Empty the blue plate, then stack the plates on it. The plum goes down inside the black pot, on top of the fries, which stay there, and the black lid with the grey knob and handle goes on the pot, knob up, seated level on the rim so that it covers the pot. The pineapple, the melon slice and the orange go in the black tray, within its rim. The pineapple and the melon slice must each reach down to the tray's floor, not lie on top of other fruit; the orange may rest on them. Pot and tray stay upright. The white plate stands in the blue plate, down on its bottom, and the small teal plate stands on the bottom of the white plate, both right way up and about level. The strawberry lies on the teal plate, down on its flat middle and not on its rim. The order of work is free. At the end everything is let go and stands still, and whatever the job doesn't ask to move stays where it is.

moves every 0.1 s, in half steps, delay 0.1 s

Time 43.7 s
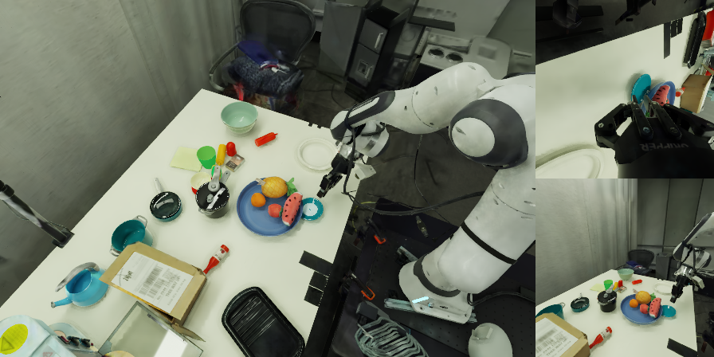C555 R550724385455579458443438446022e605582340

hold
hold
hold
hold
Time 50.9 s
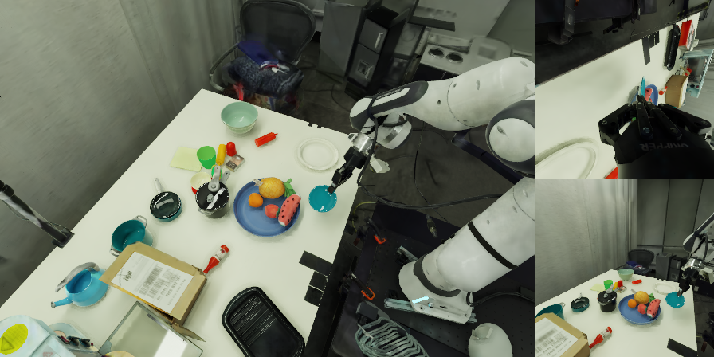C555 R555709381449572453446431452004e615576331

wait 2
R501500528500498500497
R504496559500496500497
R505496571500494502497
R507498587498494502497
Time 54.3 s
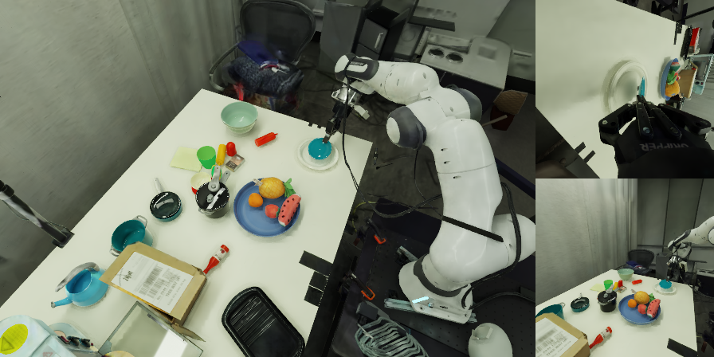C555 R561721450458570442456429446003e604623382

R489532507501496506497
R489532507501498506497
R491528507501498506497
R491524507503498506497
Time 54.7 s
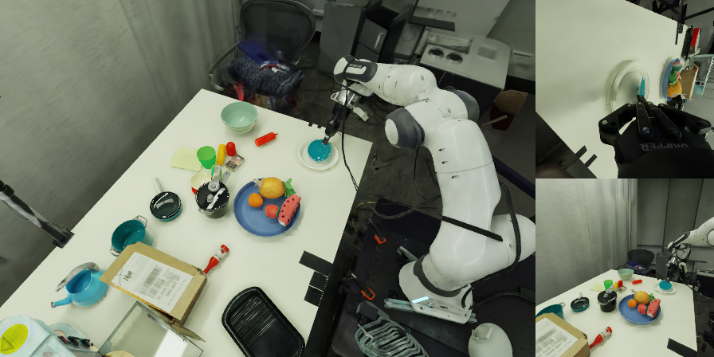C555 R561724450458570442456428446003e604625382

R491518509503498506497
R489516509503498506497
R489514509503498506497
R489516509503498506497
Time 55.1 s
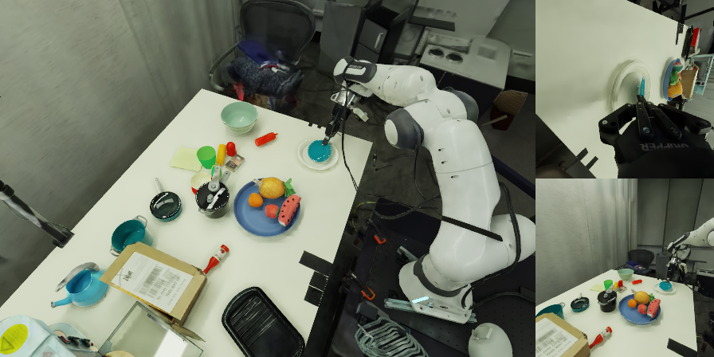C555 R561725450458570442456428446003e604626383

R491514509503498506497
R493512507504498504497
R495508508
R495504506
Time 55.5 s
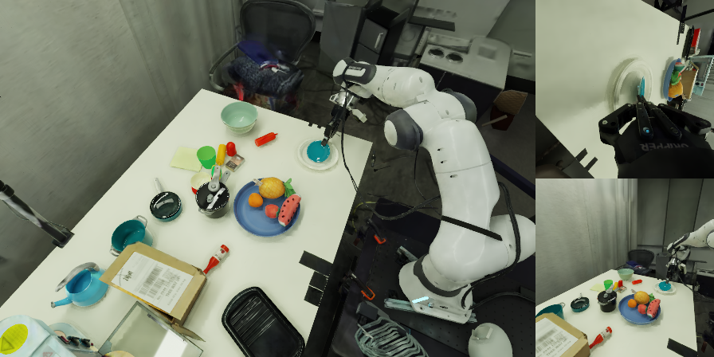C555 R560726450458569442458428445003e605627383

R498500504
hold
hold
hold
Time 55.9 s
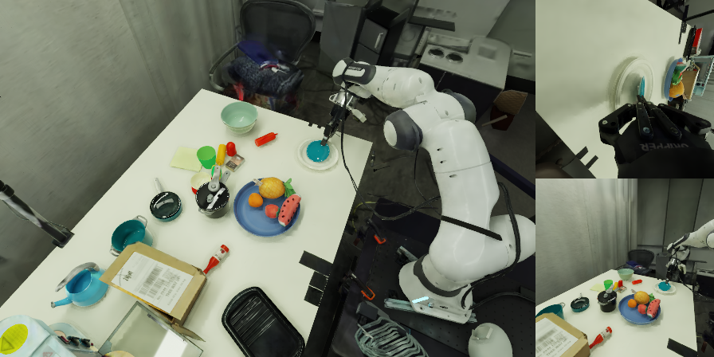C555 R560727451458570442458428444003e605628383

hold
R498498498500500502514
R498498498500500502511
R498500498500500500509
R500500498
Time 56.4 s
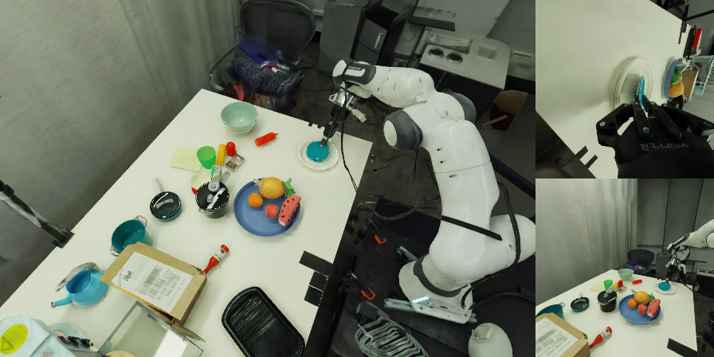C555 R560726451457569442459428444014e605628383

hold
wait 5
R504510502507502495500
R507518507513502491500
R509528507518500486500
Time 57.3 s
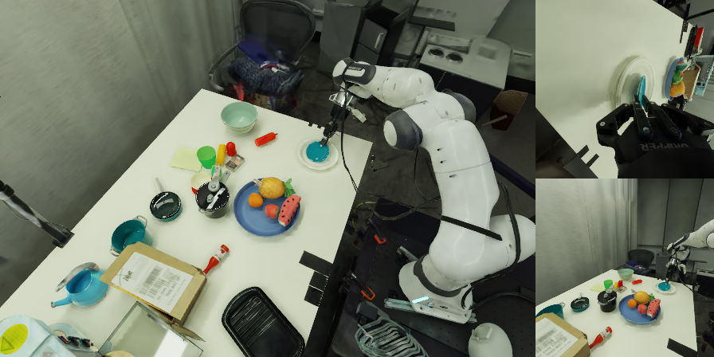C555 R560727452457571444458429443014e604628383

R512528501520498484500
R513516495514496485500
R513504489509496489500
R522476500505496492500
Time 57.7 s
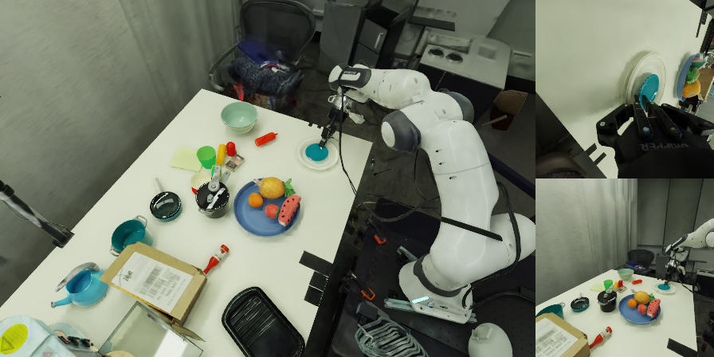C555 R559733454460577450454436439014e602626382

R533456511503498494500
R540426522507498493540
R542398526509496489540
R525370507512496485540
